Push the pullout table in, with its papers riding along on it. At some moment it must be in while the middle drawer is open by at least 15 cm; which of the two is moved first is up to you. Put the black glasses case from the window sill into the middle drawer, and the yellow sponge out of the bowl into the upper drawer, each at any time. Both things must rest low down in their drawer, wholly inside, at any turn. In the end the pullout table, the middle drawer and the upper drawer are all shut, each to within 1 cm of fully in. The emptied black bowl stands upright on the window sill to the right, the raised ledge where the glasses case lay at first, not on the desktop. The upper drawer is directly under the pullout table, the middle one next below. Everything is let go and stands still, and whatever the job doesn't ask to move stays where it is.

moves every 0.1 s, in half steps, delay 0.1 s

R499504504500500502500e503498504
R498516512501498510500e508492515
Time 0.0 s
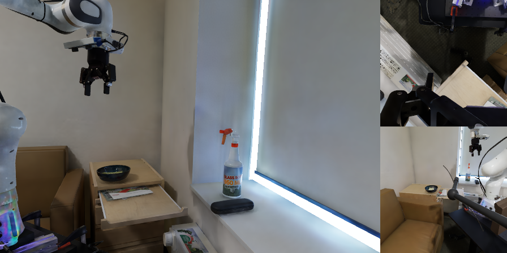C506 R418501482500598482411509545090e348442399

R494534529503496520500e519484534
R492554547504494534500e532476556
R494574565508494545500e547470581
R500592579513494555500e562466605
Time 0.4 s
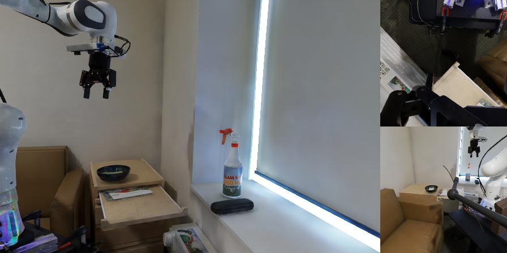C506 R415506486491598483410499543090e350441403

R508604592518498560500e579468625
R517614601523502566500e595474641
R528622609527508567500e613486653
R545632613533514566500e630500660
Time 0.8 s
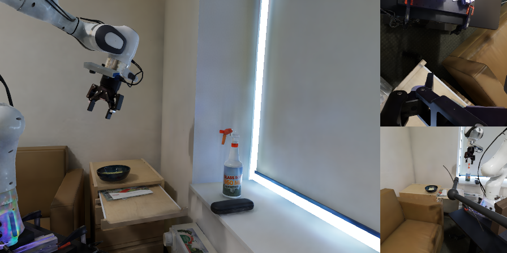C506 R413522498462592492414468540090e360437418

R563644613537522564500e644520663
R582658604540532557500e654540659
R601674592541540551500e663562650
R617688575542546541500e665584638
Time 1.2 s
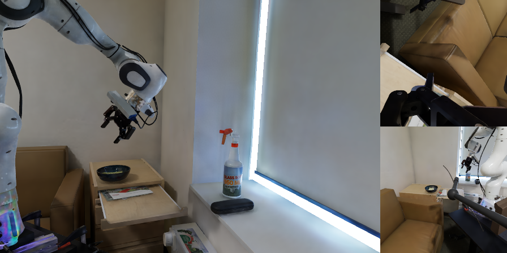C506 R419544514434574515436435541090e379439439

R628702554538552531500e665604624
R635716529533556522500e659620606
R635724500528558512500e651632587
R632728475521558503500e638640569
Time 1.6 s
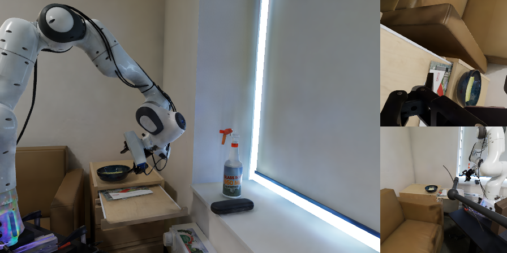C506 R434575520432557547460418541090e401452456

R621724450514556496500e624642550
R608712433507552493500e608638536
R591696424503546490500e590630523
R576672419498538488500e574618512
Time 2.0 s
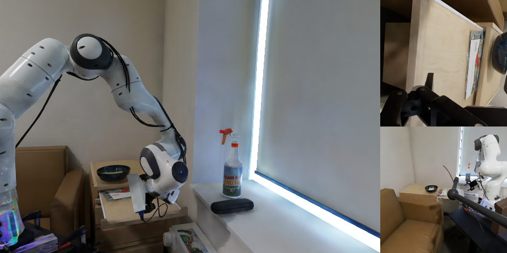C506 R450609512450553568473416546090e419471465

R561644425498532488500e557602507
R548610439496524488500e543580502
R539572461499516490500e528554498
R530536482499508494500e516530498
